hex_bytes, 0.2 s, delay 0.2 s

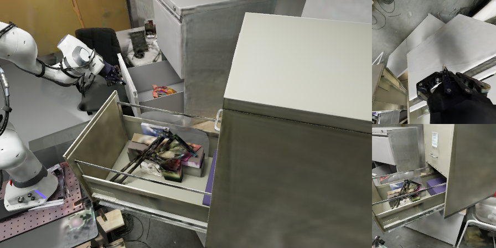R -334 735 1028, 56 80 21, 14 -34 93, 0. Camera 1022, -1 71 70, 100 1 0

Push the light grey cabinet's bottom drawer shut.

7148AC8EB7D47C67ECFFF
